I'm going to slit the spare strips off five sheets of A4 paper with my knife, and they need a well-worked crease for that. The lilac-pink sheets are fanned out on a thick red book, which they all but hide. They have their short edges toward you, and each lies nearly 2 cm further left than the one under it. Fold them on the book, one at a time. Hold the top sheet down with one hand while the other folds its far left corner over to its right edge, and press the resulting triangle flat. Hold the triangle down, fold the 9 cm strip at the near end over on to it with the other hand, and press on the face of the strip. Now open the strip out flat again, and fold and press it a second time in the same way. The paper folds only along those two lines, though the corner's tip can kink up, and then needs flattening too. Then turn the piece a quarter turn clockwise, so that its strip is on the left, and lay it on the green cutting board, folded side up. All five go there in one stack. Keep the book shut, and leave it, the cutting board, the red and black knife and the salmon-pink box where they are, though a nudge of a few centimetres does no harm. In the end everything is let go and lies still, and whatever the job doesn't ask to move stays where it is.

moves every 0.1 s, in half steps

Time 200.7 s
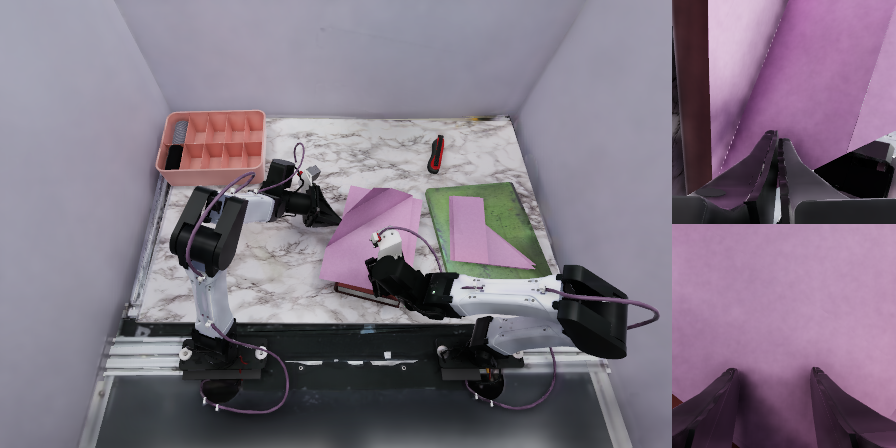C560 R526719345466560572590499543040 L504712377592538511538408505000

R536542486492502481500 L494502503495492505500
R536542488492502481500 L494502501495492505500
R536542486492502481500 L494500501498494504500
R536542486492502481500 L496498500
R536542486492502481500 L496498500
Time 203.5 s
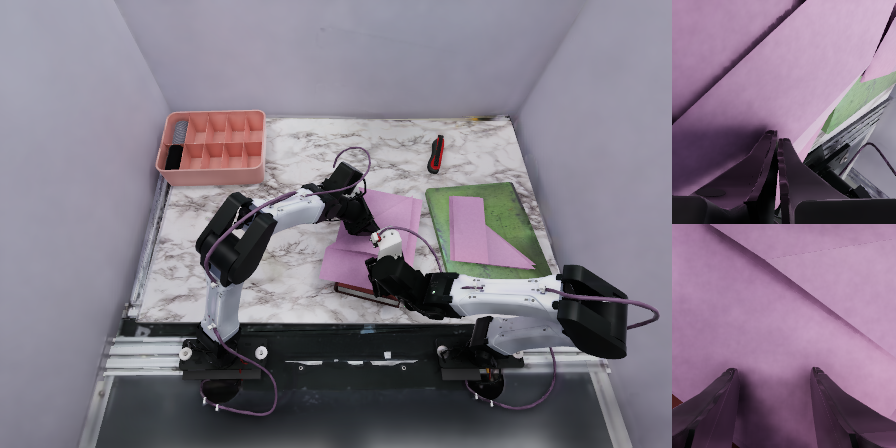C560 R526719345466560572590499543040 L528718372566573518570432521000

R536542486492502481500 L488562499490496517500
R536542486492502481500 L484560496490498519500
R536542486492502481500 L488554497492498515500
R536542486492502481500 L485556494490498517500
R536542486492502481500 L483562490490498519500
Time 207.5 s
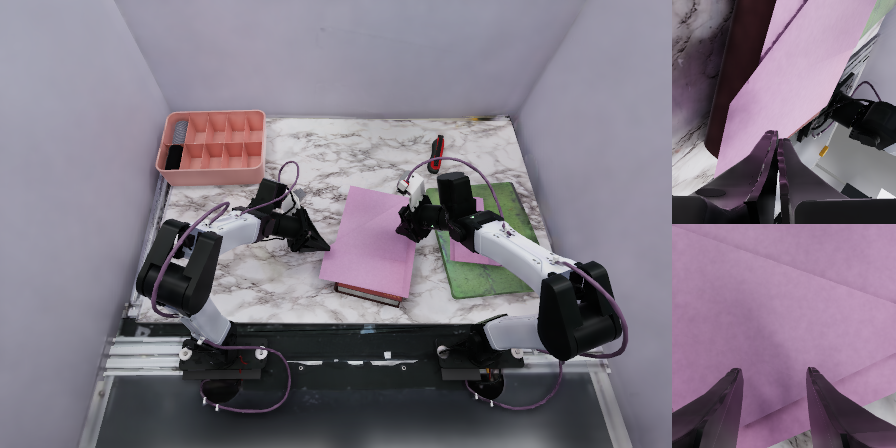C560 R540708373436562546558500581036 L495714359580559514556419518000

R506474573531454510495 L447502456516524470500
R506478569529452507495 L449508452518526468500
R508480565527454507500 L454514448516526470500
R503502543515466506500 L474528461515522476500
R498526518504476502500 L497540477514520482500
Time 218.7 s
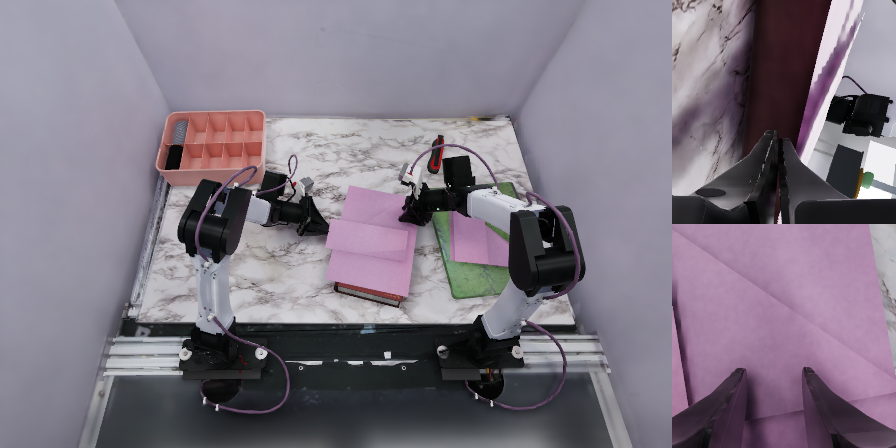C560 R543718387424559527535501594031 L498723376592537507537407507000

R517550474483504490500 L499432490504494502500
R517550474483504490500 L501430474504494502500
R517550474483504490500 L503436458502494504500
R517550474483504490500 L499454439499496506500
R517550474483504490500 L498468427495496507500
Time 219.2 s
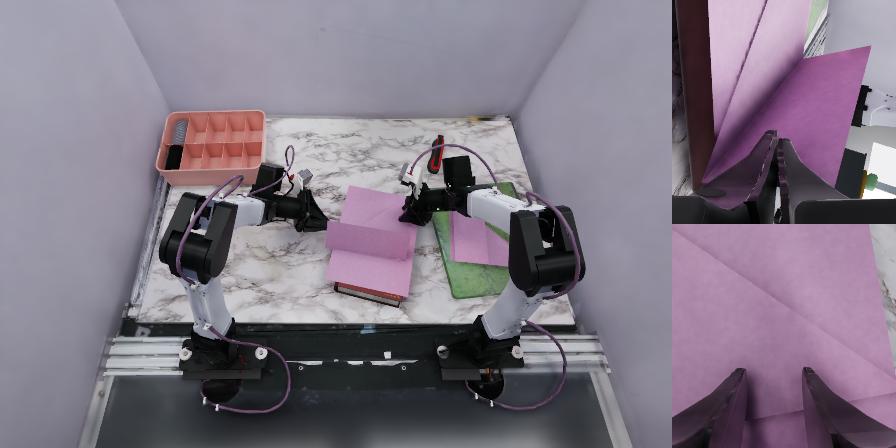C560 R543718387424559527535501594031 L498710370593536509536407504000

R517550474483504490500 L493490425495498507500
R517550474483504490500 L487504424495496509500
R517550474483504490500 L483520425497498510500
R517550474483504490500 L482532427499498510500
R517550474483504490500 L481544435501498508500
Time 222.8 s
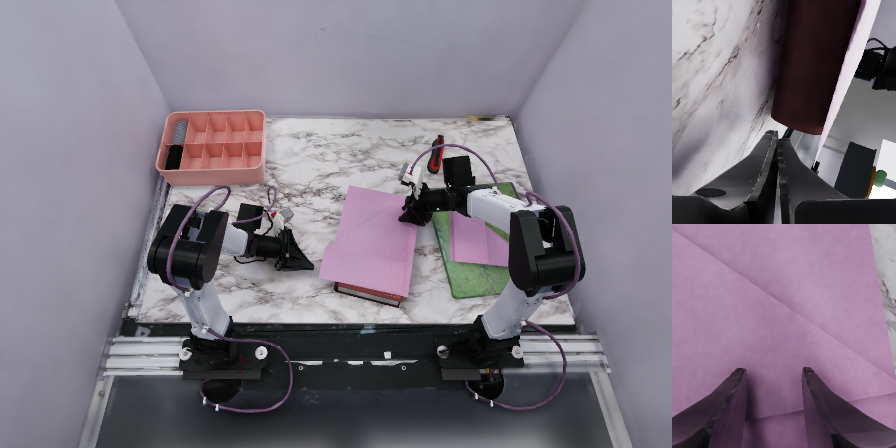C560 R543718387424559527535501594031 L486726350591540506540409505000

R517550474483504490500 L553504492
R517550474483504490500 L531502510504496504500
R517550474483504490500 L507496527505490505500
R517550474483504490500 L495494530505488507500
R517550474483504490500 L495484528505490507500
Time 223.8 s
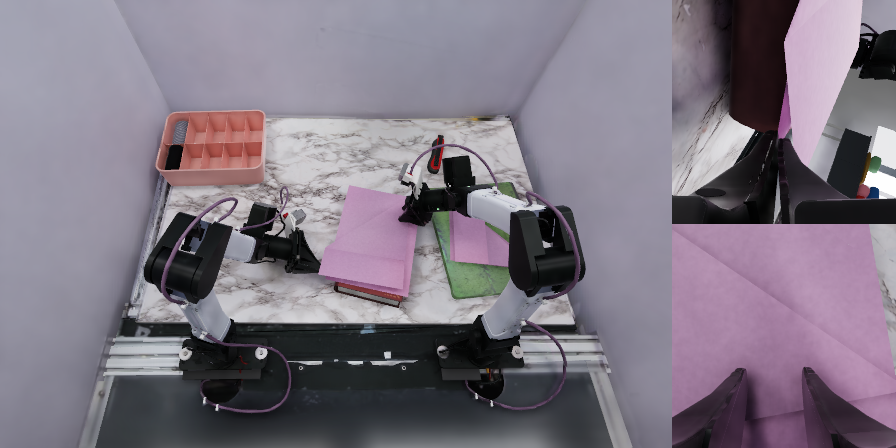C560 R543718387424559527535501594031 L492721346592539502539408506000

R517550474483504490500 L514434556505492507500
R517550474483504490500 L519436563503490508500
R517550474483504490500 L522446569503490510500
R517550474483504490500 L524454571503490510500
R517550474483504490500 L525470575501490510500
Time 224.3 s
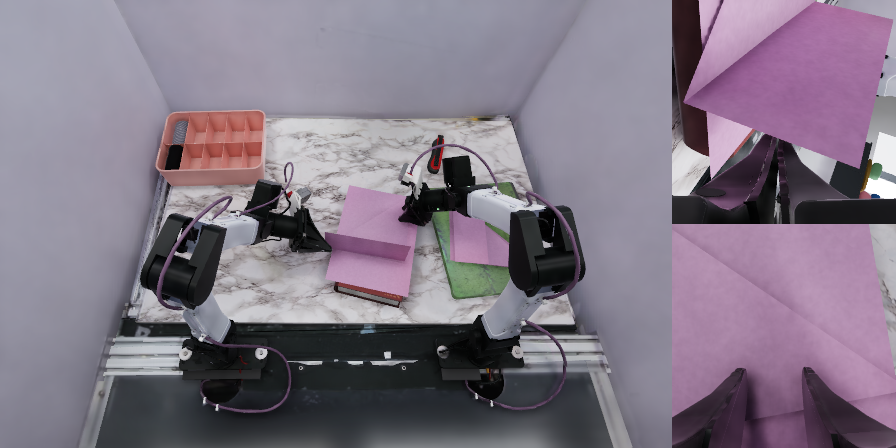C560 R543718387424559527535501594031 L497709357592539505539408503000

R517550474483504490500 L525490577499488512500
R517550474483504490500 L530516572496488514500
R517550474483504490500 L537526567497488512500
R517550474483504490500 L556520553501488522500
R517550474483504490500 L575512545504488531500
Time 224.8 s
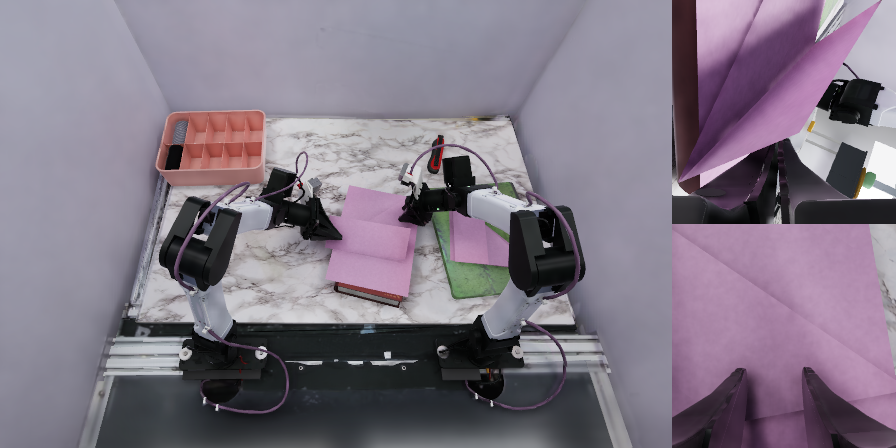C560 R543718387424559527535501594031 L505712366589545504545411508000

R517550474483504490500 L562498537509488529500
R517550474483504490500 L563500533508486533500
R517550474483504490500 L559512533503482541500
R517550474483504490500 L542516533502482536500
R517550474483504490500 L555514531504484539500
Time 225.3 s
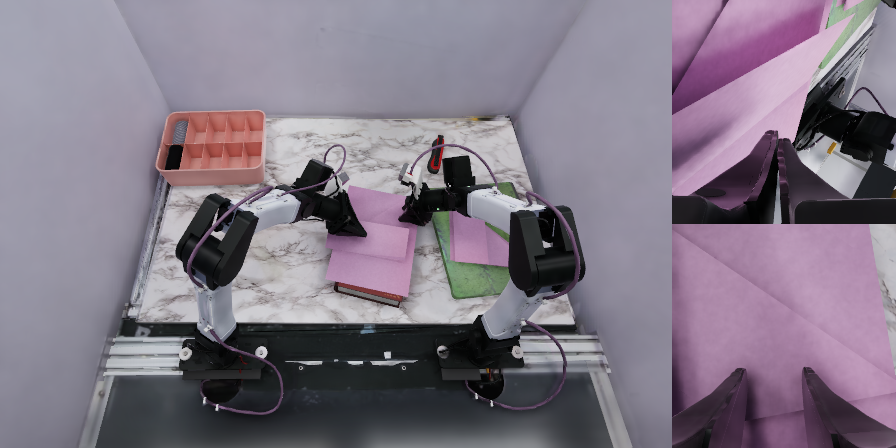C560 R543718387424559527535501594031 L520711367581558506558419505000

R517550474483504490500 L557516527503482543500
R517550474483504490500 L543514531504482537500
R517550474483504490500 L521528527500484530500
R517550474483504490500 L493546523497486524500
R517550474483504490500 L483554528495486522500
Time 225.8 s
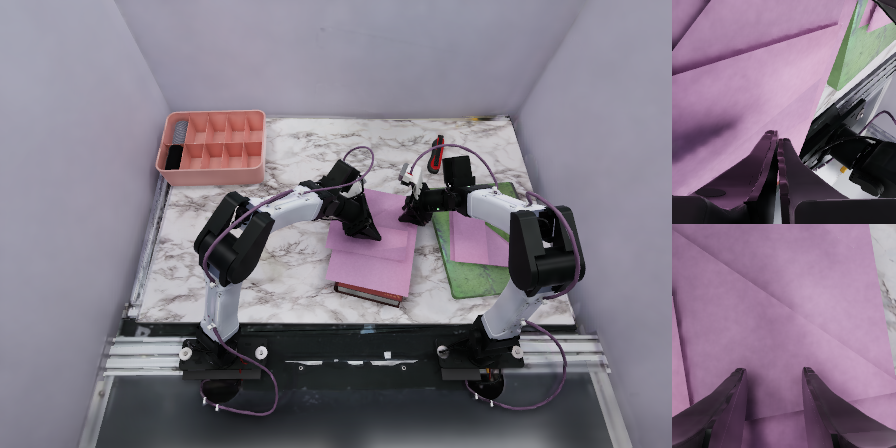C560 R543718387424559527535501594031 L527716366571570505570429508000

R517550474483504490500 L486548531496488518500
R517550474483504490500 L481538528500488518500
R517550474483504490500 L477532525502490518500
R517550474483504490500 L471542523501490522500
R517550474483504490500 L471540521502490520500
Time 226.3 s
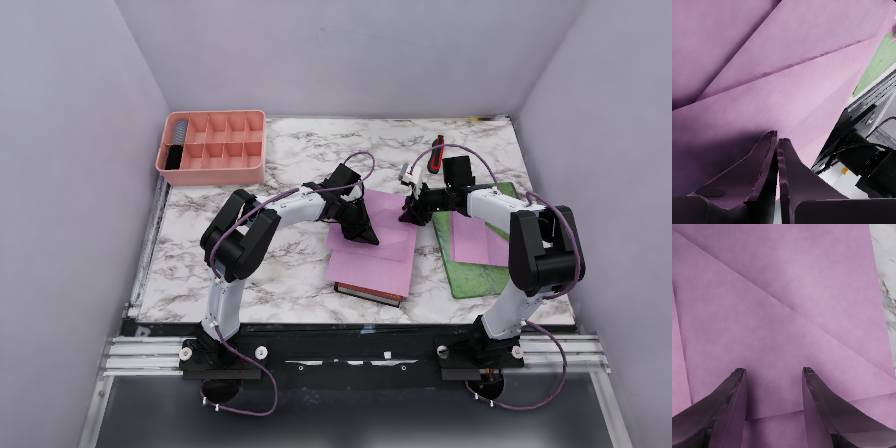C560 R543718387424559527535501594031 L527720366569573503572432511000

R517550474483504490500 L468548518499490524500
R517550474483504490500 L464554516499490526500
R517550474483504490500 L462560514499490528500
R517550474483504490500 L458564513499488530500
R517550474483504490500 L456570511496488532500
R517550474483504490500 L452574511496488534500
R517550474483504490500 L451578508496488536500
R517550474483504490500 L451578508496488536500
R517550474483504490500 L451578508496488534500
R517550474483504490500 L451578508496488536500
R517550474483504490500 L451578508496488536500
R517550474483504490500 L451578508496488536500
R517550474483504490500 L451578508496488534500
R517550474483504490500 L451578508496488534500
R517550474483504490500 L451578508496488536500
R517550474483504490500 L463558506497492526500
R517550474483504490500 L475536503498494518500
R517550474483504490500 L488516503499498510500
R517550474483504490500 L500498500500500502500
R517550474483504490500 L500472502
R517550474483504490500 L498446504
R517550474483504490500 L467444504503500490514
R517550474483504490500 L439446507507502477510
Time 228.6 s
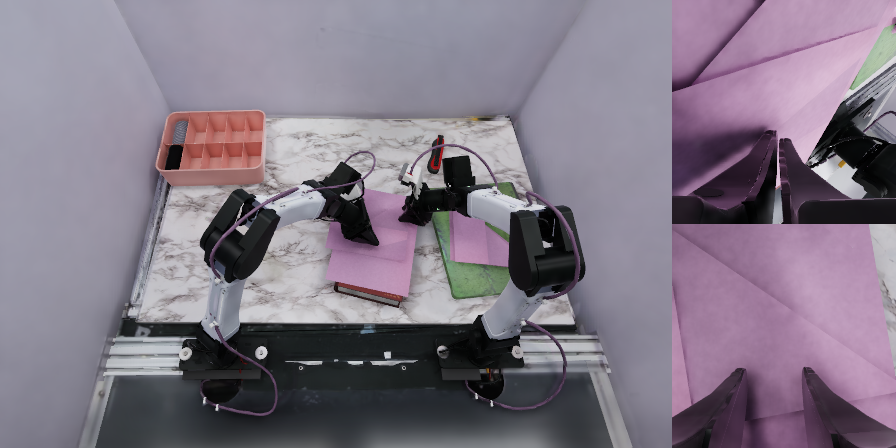C560 R543718387424559527535501594031 L526719365568573500573432513001

R517550474483504490500 L429450508512504469509
R517550474483504490500 L415454518517504462508
R517550474483504490500 L421452521523506456509
R517550474483504490500 L432454512523510456507
R517550474483504490500 L430450512525510455511
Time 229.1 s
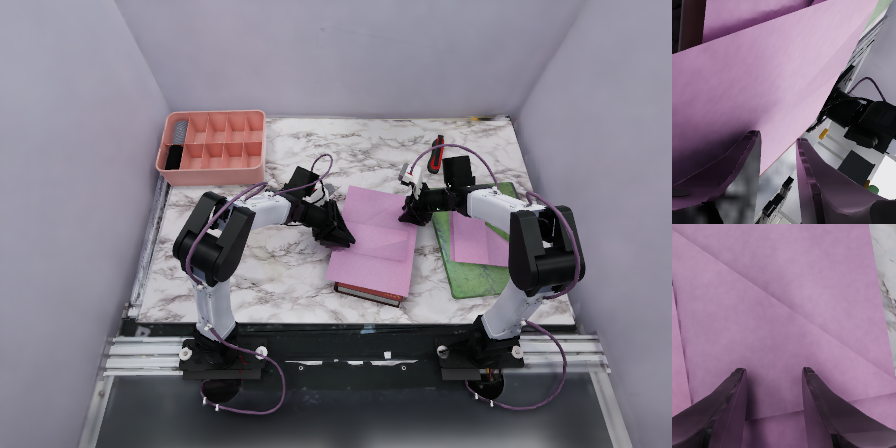C560 R543718387424559527535501594031 L509717364582558499557420517020

R517550474483504490500 L430446514528512451510
R517550474483504490500 L432450510527512455507
R517550474483504490500 L426462512526510463511
R517550474483504490500 L424474511526510469511
R517550474483504490500 L418488511523510475508
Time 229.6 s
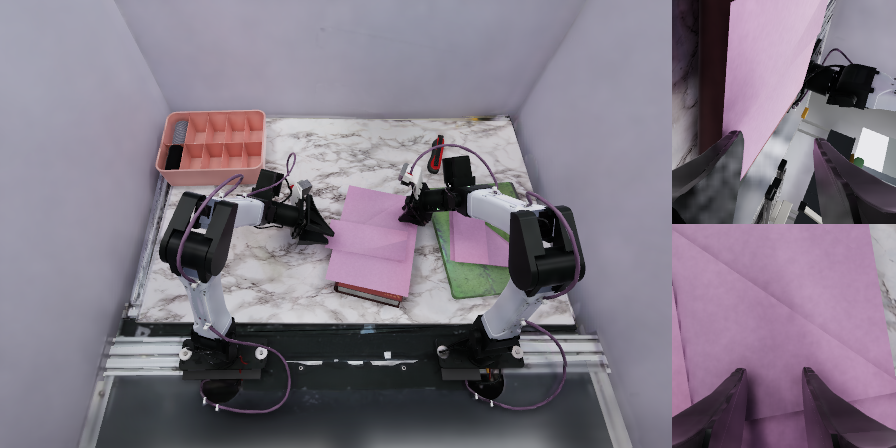C560 R543718387424559527535501594031 L494713366593538501537408509039

R517550474483504490500 L447518506518508482500
R517550474483504490500 L478548495511508489500
R517550474483504490500 L530548485507508495500
R517550474483504490500 L563534481506506497500
R517550474483504490500 L559508495510504497500
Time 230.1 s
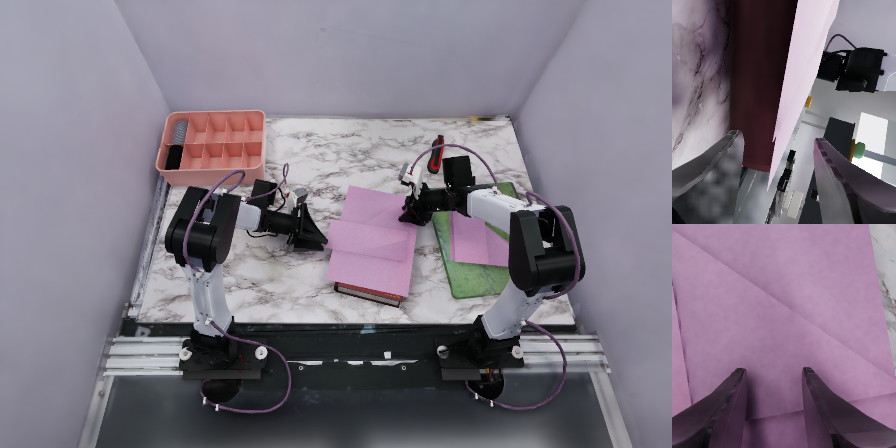C560 R543718387424559527535501594031 L494720363595531497532405506039

R517550474483504490500 L541498513512498499500
R517550474483504490500 L513496528510492501500
R517550474483504490500 L497500528505488505500
R517550474483504490500 L495494522503490506500
R517550474483504490500 L494486519503492506500
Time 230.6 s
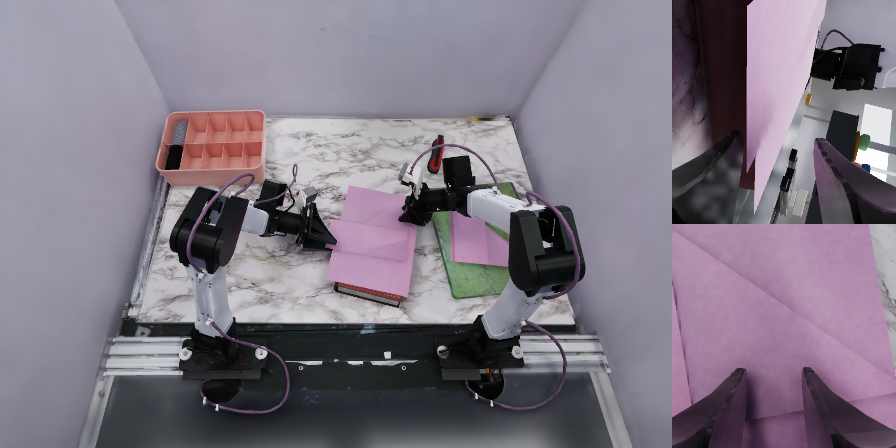C560 R543718387424559527535501594031 L498719363596529496529404503039

R517550474483504490500 L494472517503492506500
R517550474483504490500 L494458517503492506500
R517550474483504490500 L497444522507492505500
R517550474483504490500 L501436524510492503500
R517550474483504490500 L513436526510494503500
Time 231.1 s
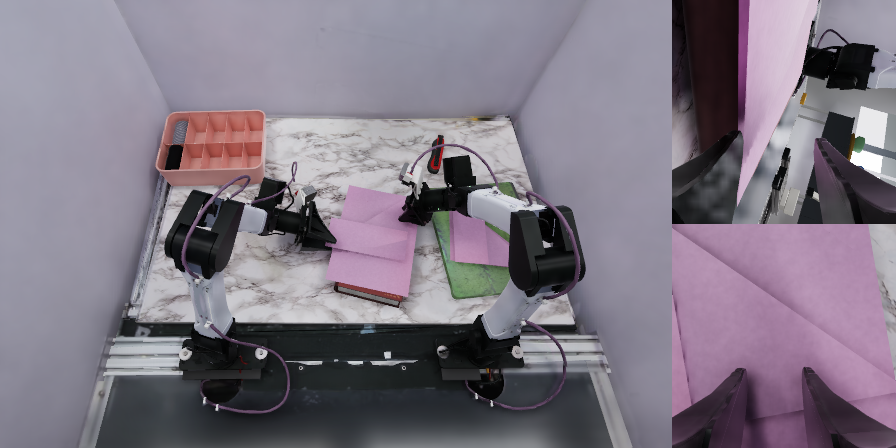C560 R543718387423558527535502594031 L498715362595531497531405506039

R517552474481504490500 L523440525510494503500
R517552474483504488500 L535444526512494501500
R517552474483504488500 L548448524512494501500
R515540478485504490500 L543448525514494500493
R512528483489502491500 L537444528516494498492
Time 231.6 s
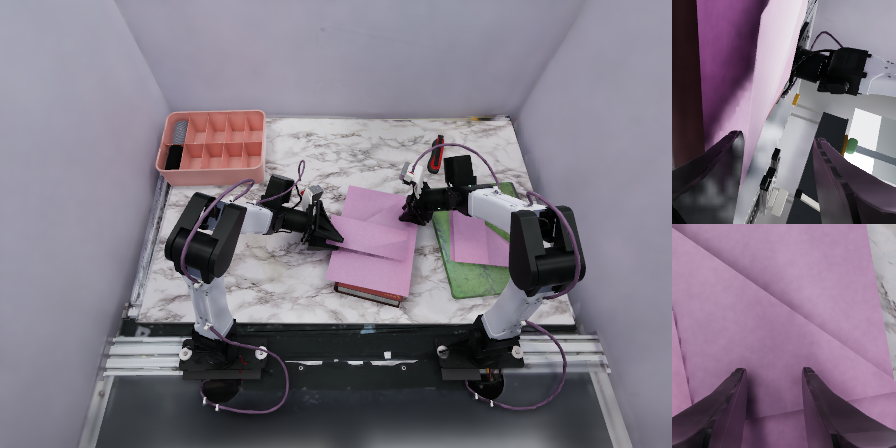C560 R543717388423558527535502594031 L503713361594533495533406510036

R507510491495502493500 L529442532521494496480
R502492498500500496500 L522442535521494496485
R502464498 L518446534523492497480
R502438496 L516450532520492498489
R502428496 L513458530520492498493
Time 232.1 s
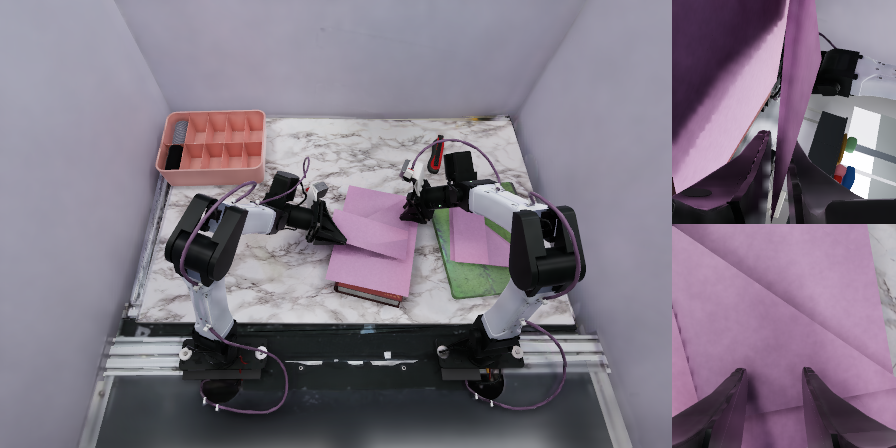C560 R543714387424560525535505594031 L506710361595532495532406509007

R509412493521504492504 L509460529518492500500
R516406486536506488500 L507460529518492500500
R521404476546508483508 L507454529518494500493
R525412473551510480506 L507450529518494500493
R527424475551510478509 L507440529516494500500
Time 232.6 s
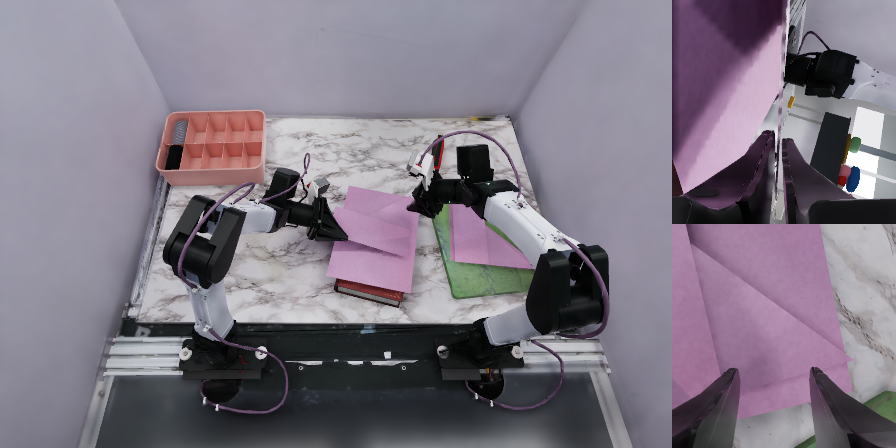C560 R546696384428557540538483591040 L507706362595531496531405506003

R530434481551512476505 L503440527512492503500
R528440485553512476508 L509442543502492498500
R527444489555514474505 L519440561497492494500
R523448493557514476508 L525444575493492489498
R521452496559516477505 L529456578486496486498
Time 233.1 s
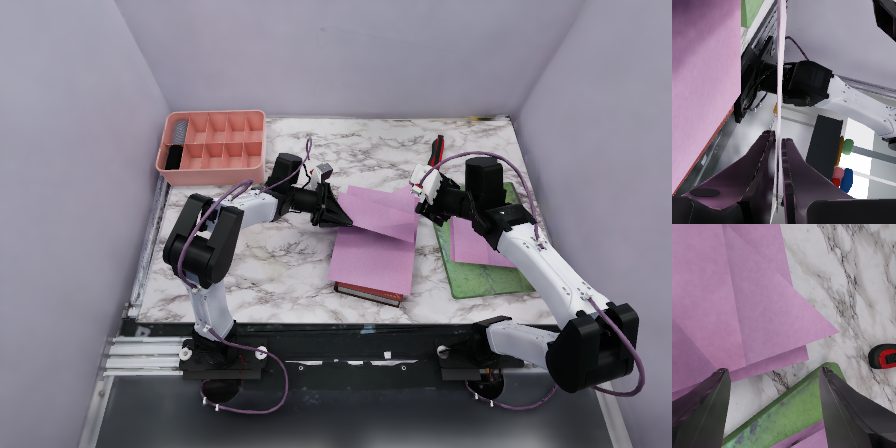C560 R548686378437553556538457582050 L509699368596528497528404507003

R518458498561516477508 L530468574480496486498
R518460498563516477505 L530466570480496484498
R516460500565518479507 L529460564482496482498
R516458502565520479500 L529454560486496480498
R516458504567520482507 L532454552486496478498
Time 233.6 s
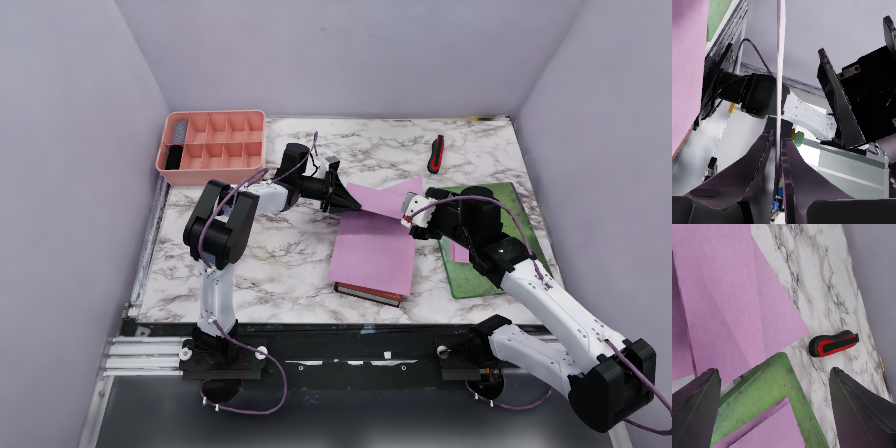C560 R549683373445542572532431565061 L515697378598520494521405523003

R516456504567522482505 L533456546486496478498
R518454502568522484507 L533456542486496478498
R516450498570522486505 L538454541488498479498
R519446496570522486507 L528456534496496483498
R521444494570524488505 L517460528501496488498
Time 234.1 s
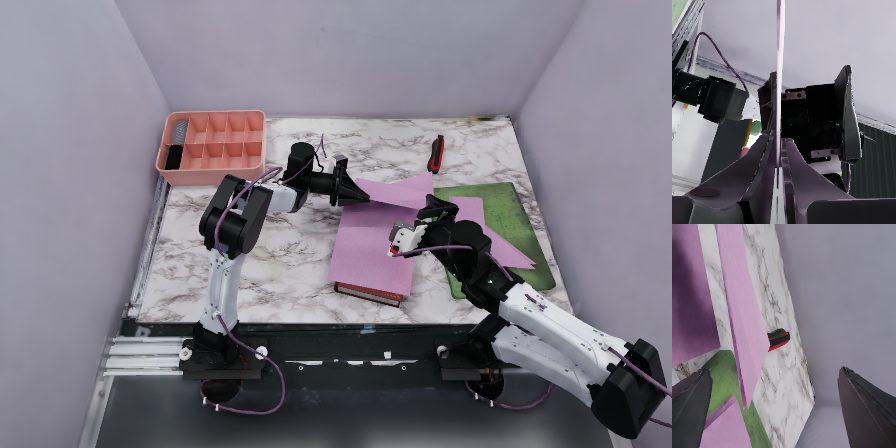C560 R547683369452525584522411539071 L520695384599509493511408537003

R519466508550522488509 L508464521505494493498
R518490520529520489507 L506470521509494493498
R514502536511520489500 L506476521509494495498
R507508543503518490500 L506478521511494495498
R504502549501516492500 L504484519508494497498
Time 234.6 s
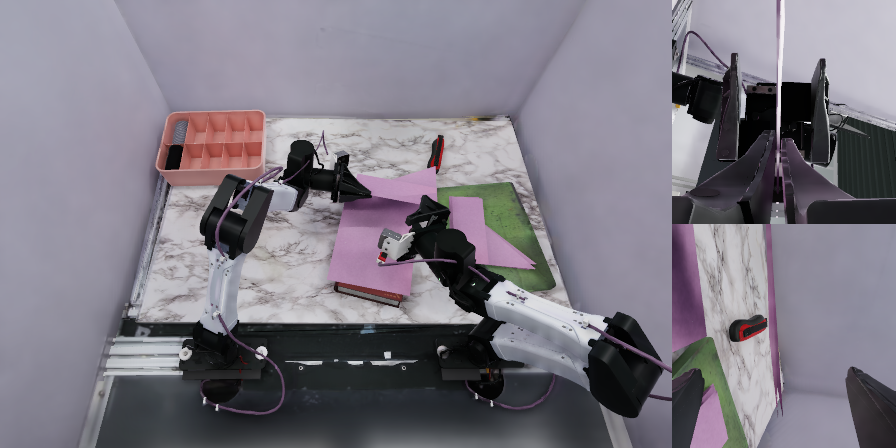C560 R546690371460525588508405530080 L521691385600506492508407536003

R500478554504516498500 L502492514504494498498
R497462560508516503500 L501500510
R495464556510514503500 L501504508
R501468544510512503500 L501504506
R504472537510512503486 L500504504
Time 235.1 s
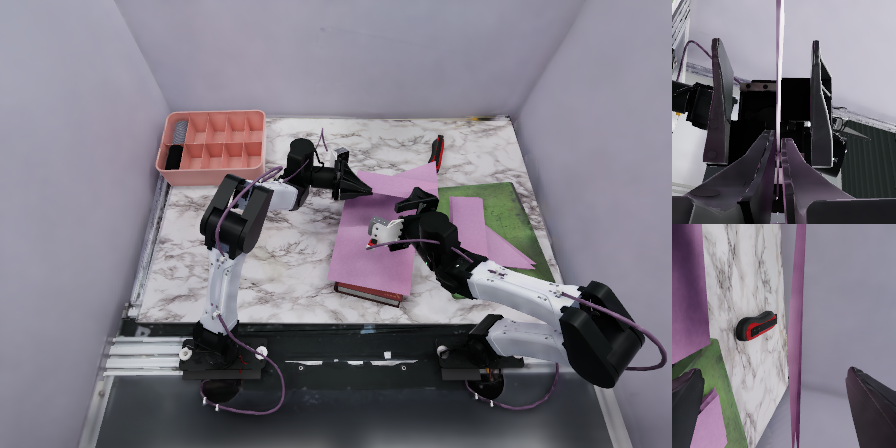C560 R544693379465532588504407536078 L521690386600506495507406534003

R504470535511512505486
R504472535511512505490
R504474533512510503500
R507470529511510505500
R507468527511510505482
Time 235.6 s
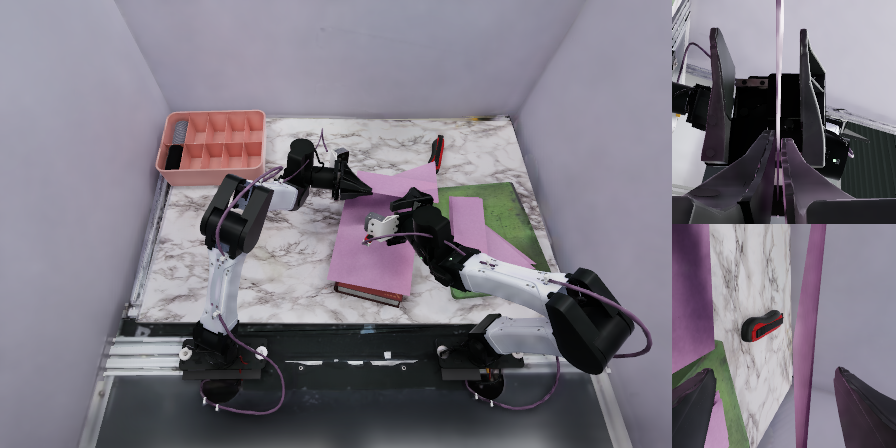C560 R543695382468535588502408538064 L521691386600506495507406535003

R507468527511510505482
R507470523511510505469
R508472521511510505481
R510468517513508506469
R510472515513508506481
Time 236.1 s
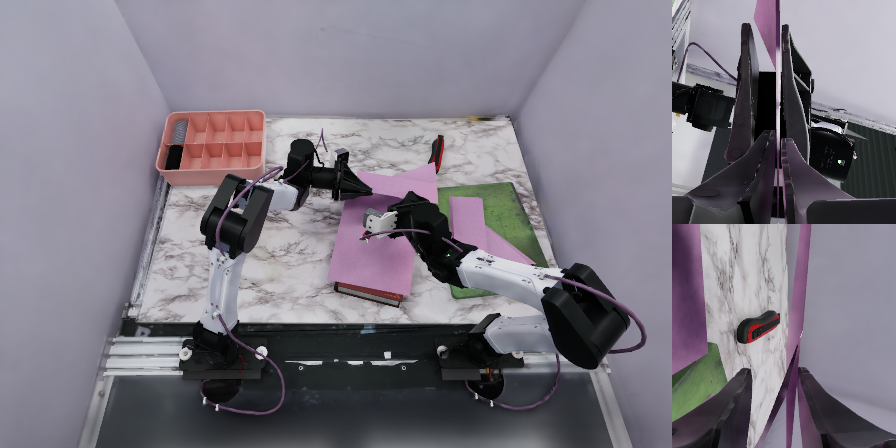C560 R543694384469534589502407537020 L521691386600506495507407535003

R510474515511508505475
R511482511508508503487 L500496498
R509488509506506503494 L500496498
R507494507504504500500 L500494498
R507494507 L500496498
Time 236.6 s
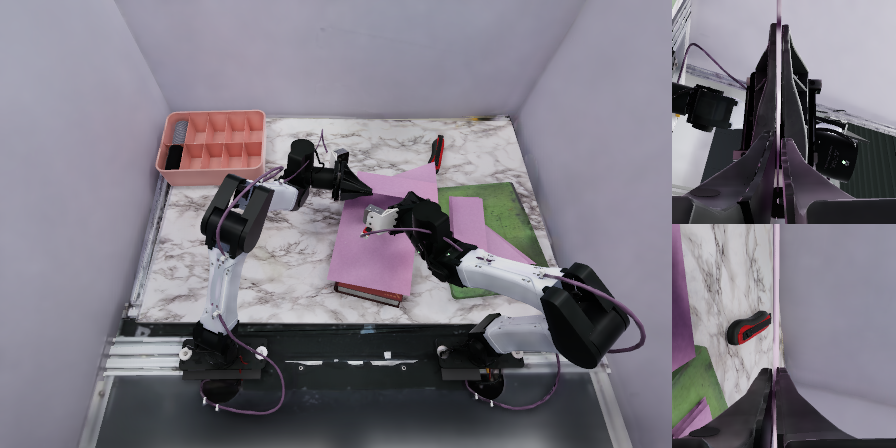C560 R543692385469531590505406534003 L522691386600506495507407535003

R507494505 L500496498
R508494503 L498496498
R506494503 L498496498
R506496503 L498496496
R506496503 L500496496
R506496503 L498496496
R506496501 L498496498
R506496501 L498496498
R506496501 L498496496
R506496501 L500496496
R504498500 L500498496
R504498500 L498498496
R504498500 L498498498
R504498500 L498498498
R504498500 L498498496
R504498500 L500498496
R504498500 L498498496500502500522
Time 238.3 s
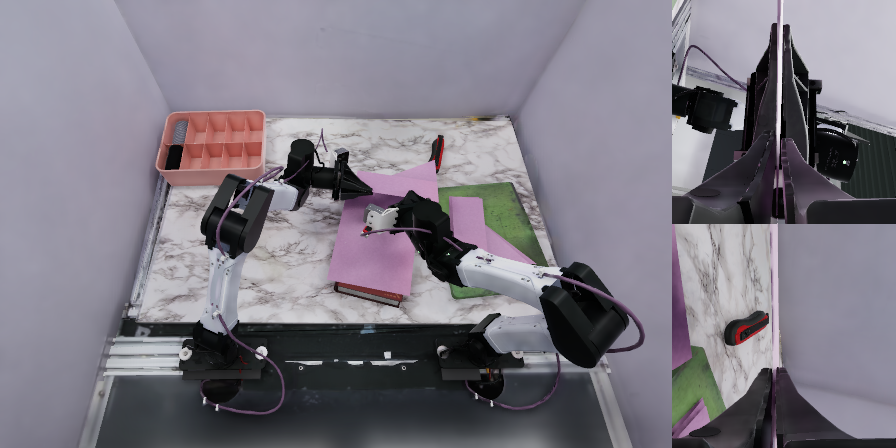C560 R543692386469530590505406534003 L522691387600506496507406535003

R504498500 L496498496500502500522
L490498499500502500525
R481502494497492506498 L485496504502496500508
R483506490495498505498 L458496511502494500500
R497508488495510505498 L430494516504492500495
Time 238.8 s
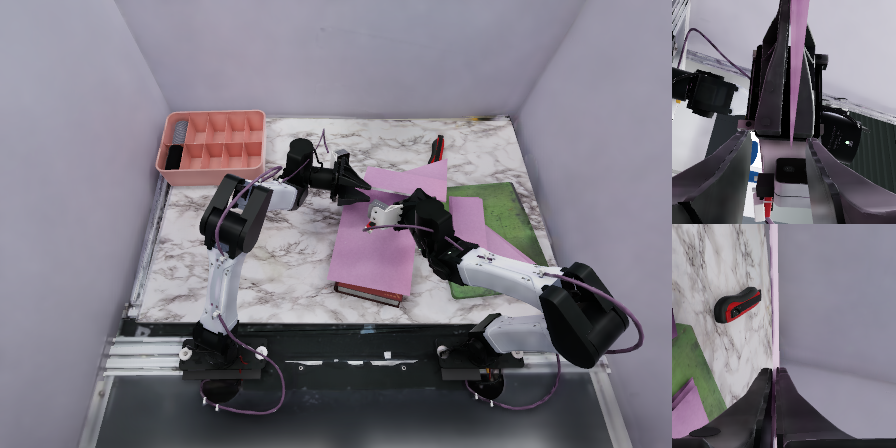C560 R548691387478530593505405531003 L519690385599505491508407536029

R506510487493518505498 L412496516504492500495
R522514484492530503498 L426510512507490505494
R534518484490540501498 L451524502509492509500
R542518485488546501498 L472536495513492514495
R544520485488550501498 L479544493512492516500
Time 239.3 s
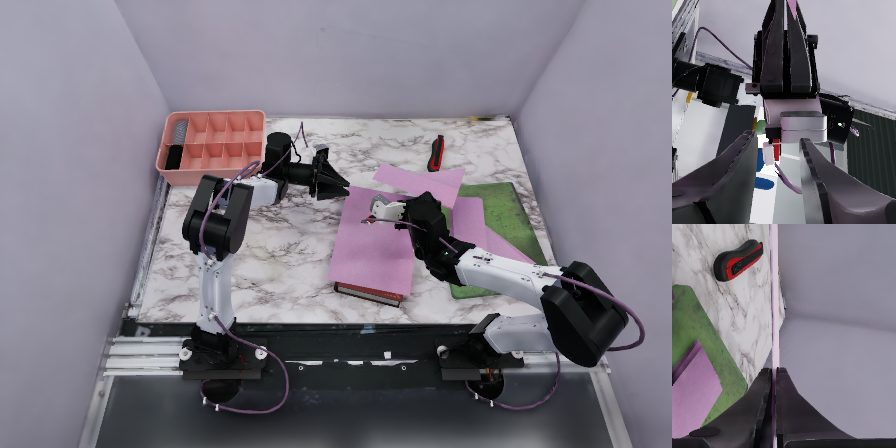C560 R554691385497530595513406530003 L507689386600507494509406532022

R548526483486552498498 L476548495512492518495
R549530480484552498498 L472550499512490520500
R551532478484552496498 L470552502514488520495
R551530478484552496498 L469550504516486520500
R553530476486554496498 L471548507518486522495
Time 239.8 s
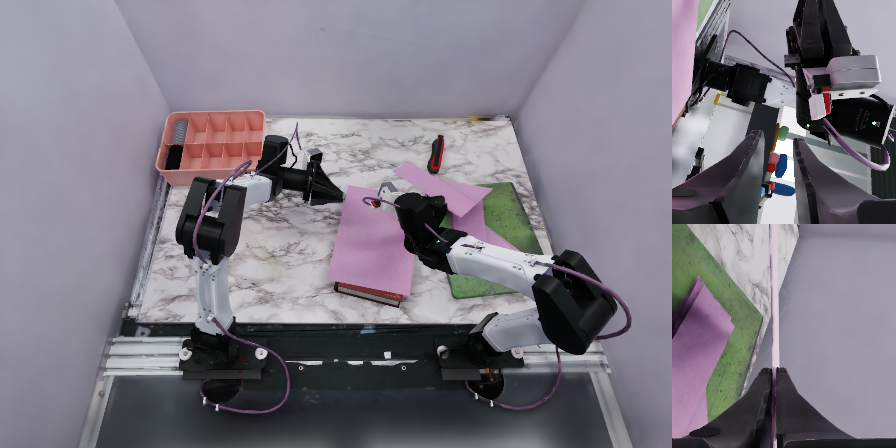C560 R562692384524534591521407529003 L503694384599514494515405527016

R555530474484554496498 L469548506518486522500
R562530473487556494498 L469550506518486522495
R566528471485556494498 L469552506517486524500
R568528468485558492498 L467552504517488524500
R568526466485558492498 L468554502515488524500
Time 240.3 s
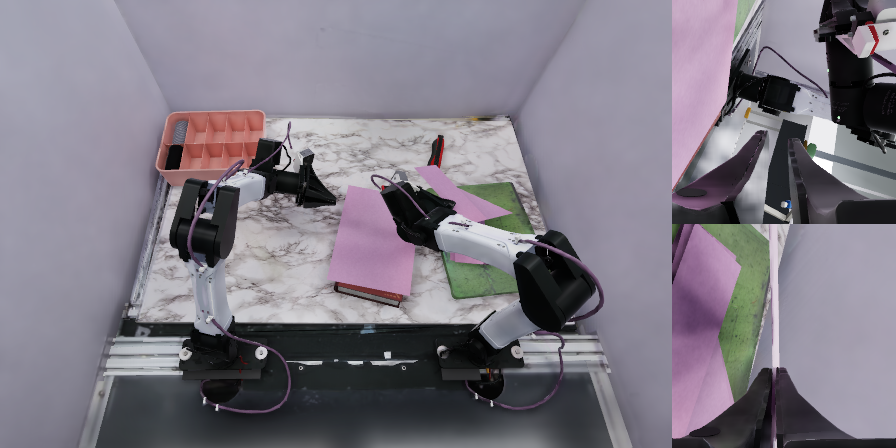C560 R570695383551539577531408526003 L499698384598522500522404519010

R569524464485556490498 L466554500515488524500
R569522460485556490498 L466556500515488524500
R555516462485540488498 L474548501512490521500
R549512461487538488498 L473544503512490520500
R545508461487534488498 L476542501510492519500
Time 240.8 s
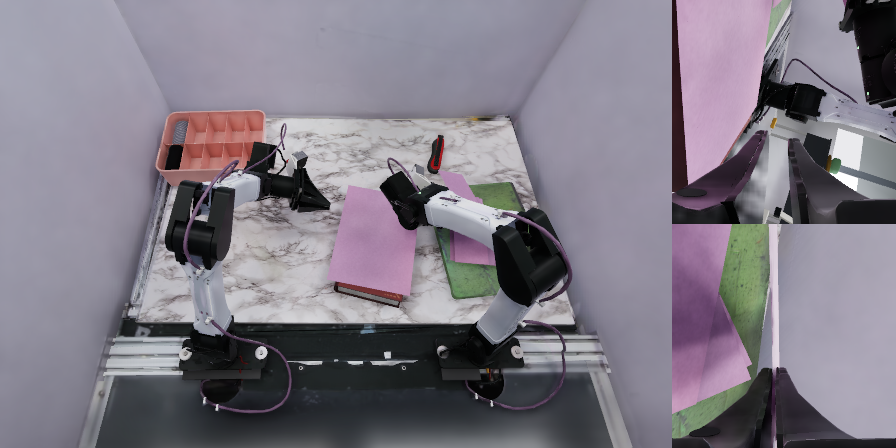C560 R580699380570542557538410520003 L495702383596529504529405513010

R544504467487534488498 L474542501510492519500
R537502472489526489498 L477538503508492517500
R534500472487522488498 L480536502506492515490
R527498473489520489498 L480536502506492515490
R527498477487520488498 L480536502506492515500
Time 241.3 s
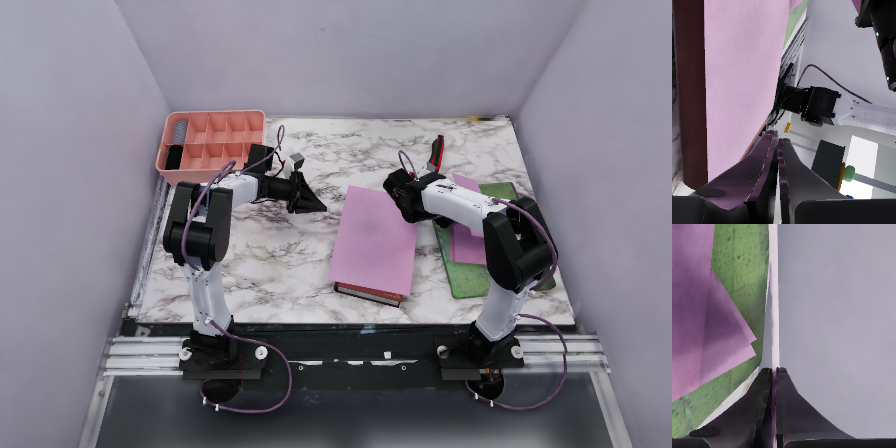C560 R585700378579543544541410514003 L493705382594533507533406509000

R529500477487522488498 L479534504508492515500
R529500475485522488498 L479534504506492515500
R525498477487518490498 L482532502506492515500
R519496476487512490498 L484530502504492515500
R513494477487506490498 L486528502503494512500
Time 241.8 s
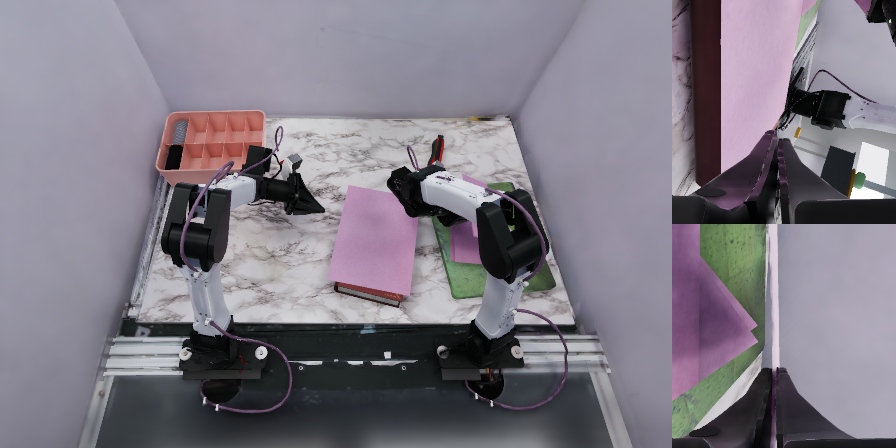C560 R588701378584542535541409510003 L491707382593536508535407507000

R508494481487504492498 L485526504503494510500
R506496483487502492498 L487526505501494510500
R506496485487502492498 L487524505501494510500
R506498485487502492498 L490522503501494508500
R506498487489500493498 L492518501499496506500
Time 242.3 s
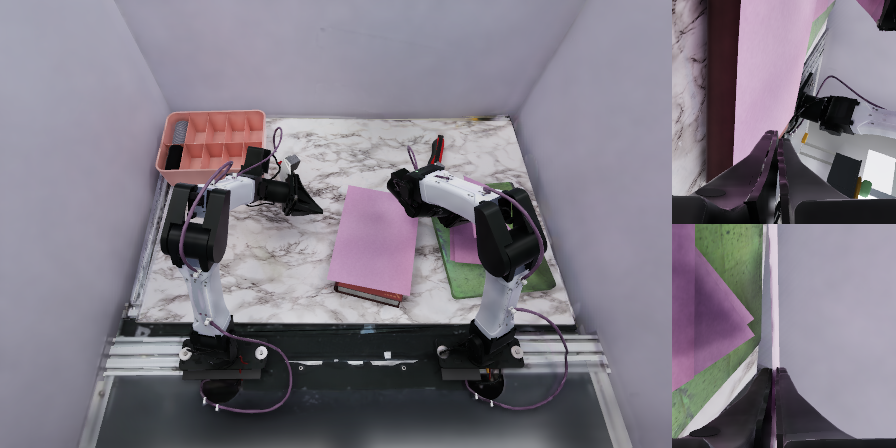C560 R588701376585541533540409512003 L490709382591539511538408507000

R505496489491500495498 L496510500
R503494492494500497498
R502496496
hold
hold
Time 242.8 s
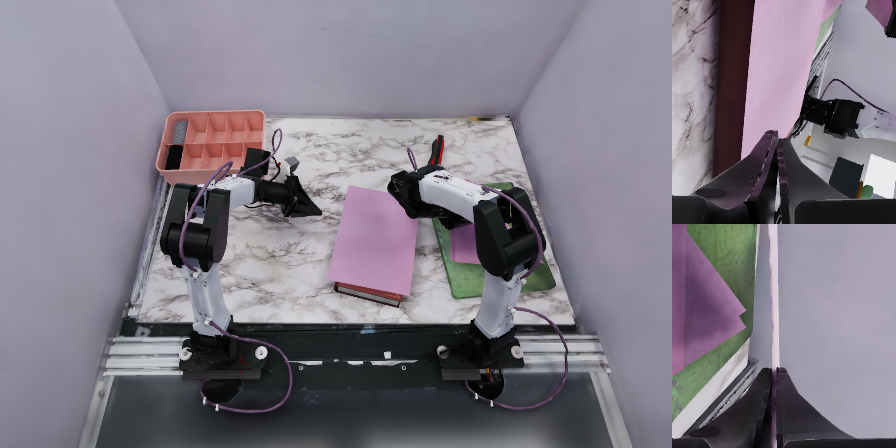C560 R589700375586541531538409515003 L490710382591540511540409508000

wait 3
R500522502
R500542502500500504498
R502562504499500506498
R502578500495498505498
R495576507494500513514
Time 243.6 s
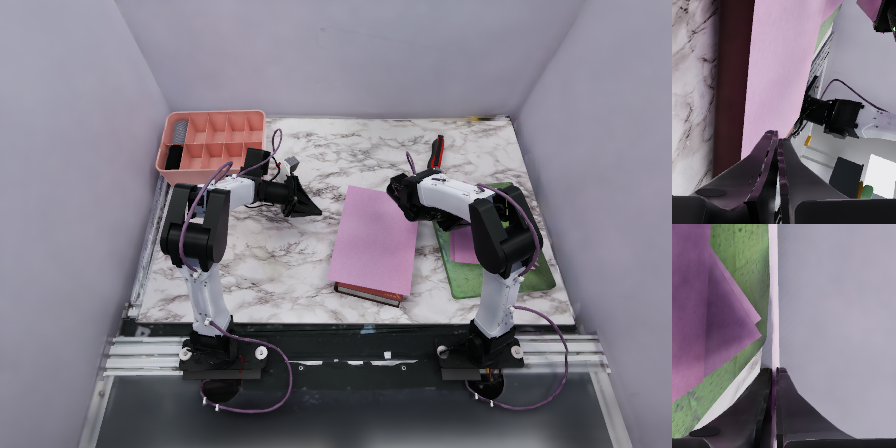C560 R589706376585542532539409514003 L490710382591540511540409508000

R486566516495502522512
R486556516498506538521
R489550509498508548511
R489550505500510554517
R488548501501510557510
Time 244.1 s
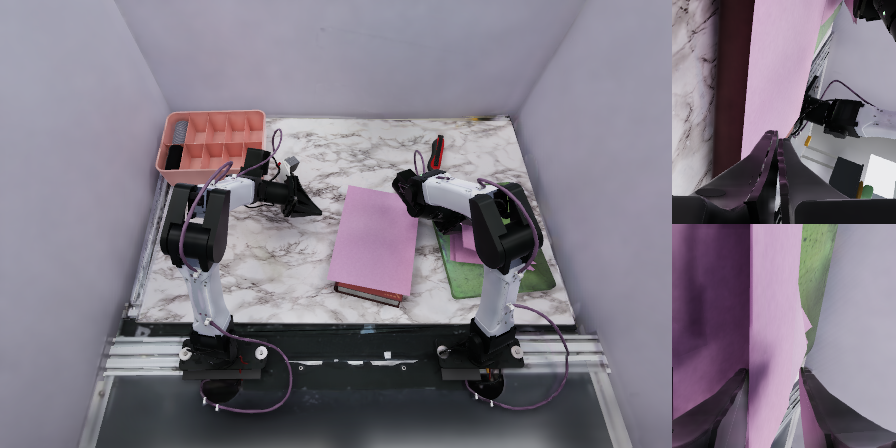C560 R589716378577558525557419513031 L490710382591540511540409508000

R473530493501506542507
R457516485501502528500
R448496480500498518500
R442480479501498512500
R448450480509506513500
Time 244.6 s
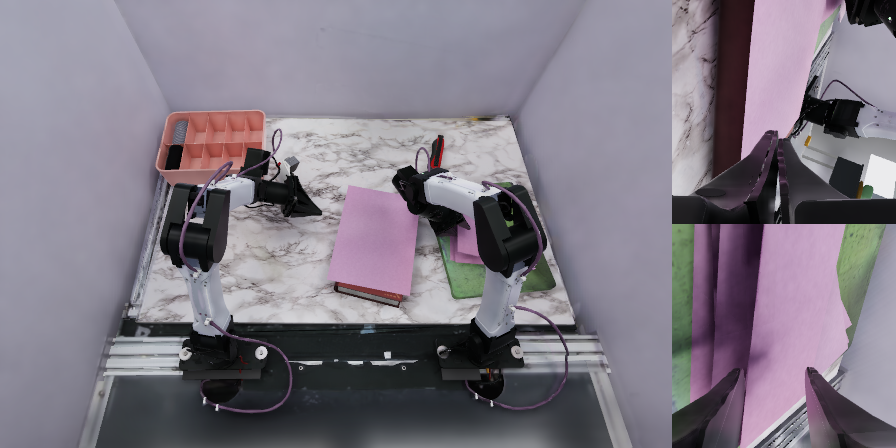C560 R584718376570567524567426512034 L490710383591540511540409508000

R458426479516516514500
R474432479517518512500
R466444468520506522500
R452458460522492533500
R437468452525482541500
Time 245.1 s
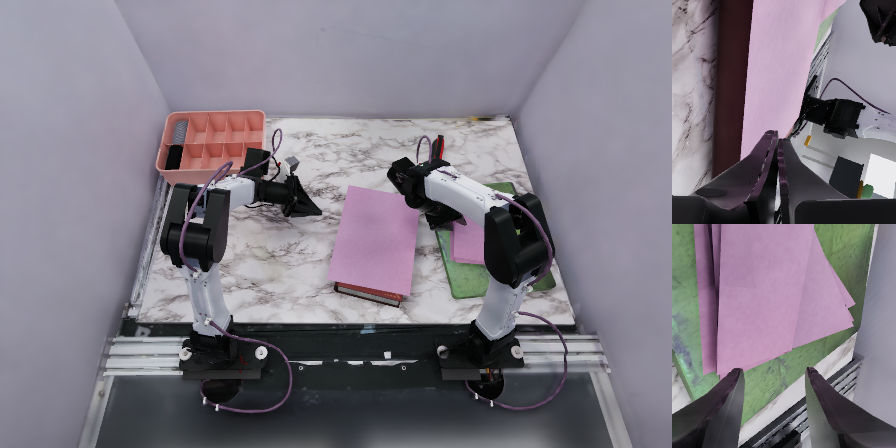C560 R577707373564571529574432502034 L490710382591540511539408507000

R429476453527476545500
R424484463528476550500
R423490469526474549500
R421494471526474549505
R419494470528472550505
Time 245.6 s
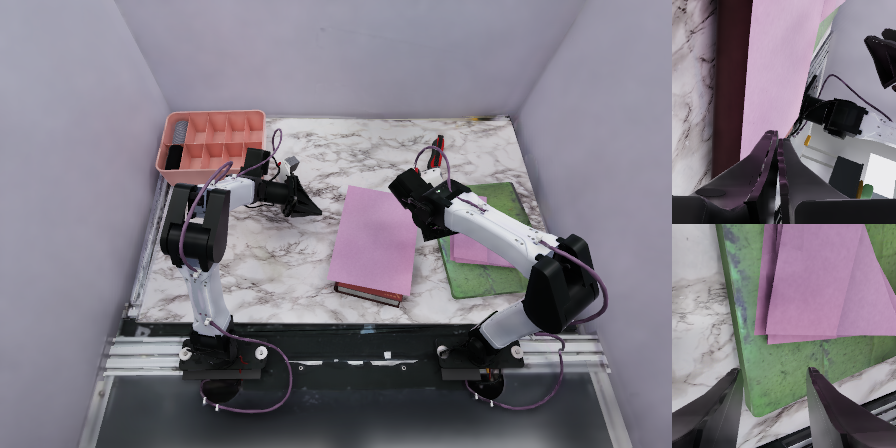C560 R566701365540577550588452503037 L490710382591540511539408507000

R417494472528472552500
R415496472528472552500
R414498476530472554500
R412500476530472554500
R410502475530472554500
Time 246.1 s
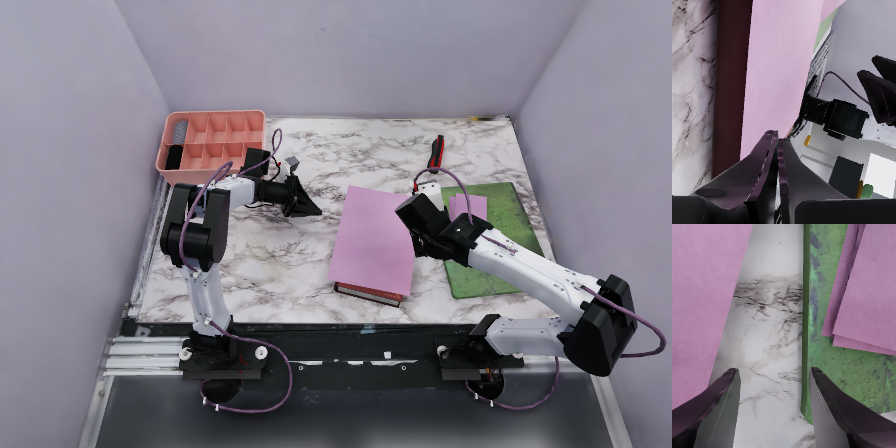C560 R556700357511574566596474512039 L490710382591540511539408507000

R408500477530472554500
R406502477532472556500 L512516499
R406502477532472556500 L523532497
R404498477531472558500 L533548494500498500500
R402492476533472558500 L538568486
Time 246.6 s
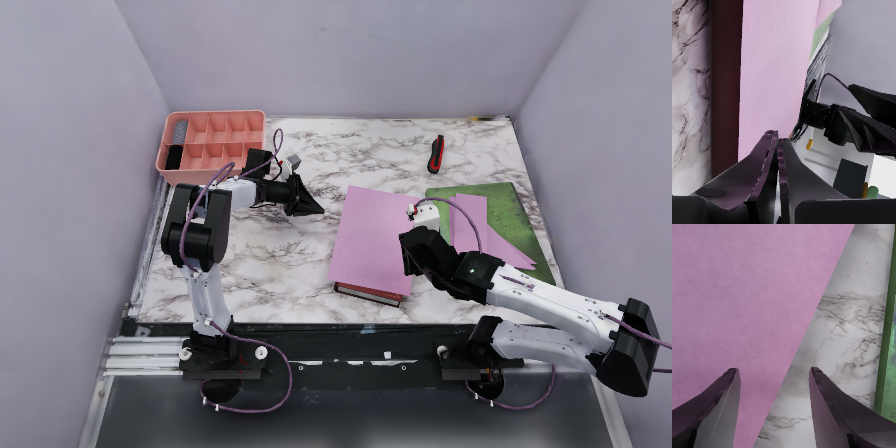C560 R544703351483562577597495526039 L492710383592538512537407504000

R402490476533472560500 L532588486494496503500
R406486477533472560500 L521600494493494505500
R427478487526480549500 L508588501493494507500
R444486499516488532500 L506576503495494507500
R459492505508494517500 L506564501497494508500
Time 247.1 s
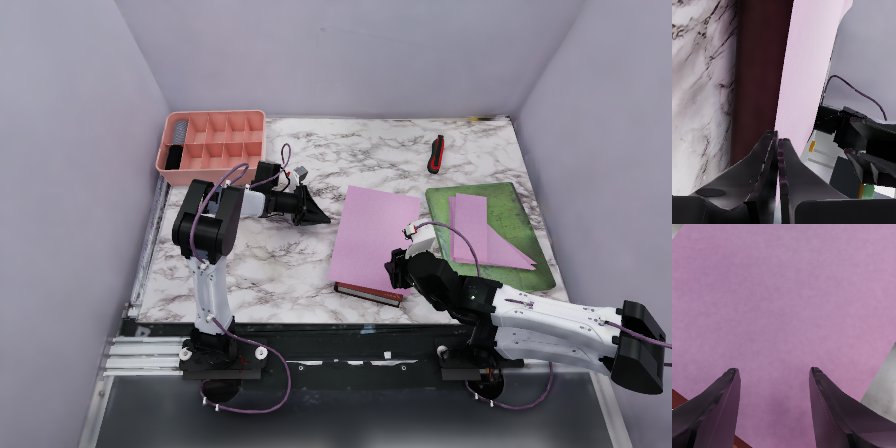C560 R534705347462547580592511537039 L495719382592537512536407505000

R469510504504494504500 L506564497497496508500
R478520499500494500500 L507568493495496507500
R480510500502494504500 L505564491493496509500
R480506500504494504500 L501554490491496509500
R480506500502494504500 L501546490493496509500
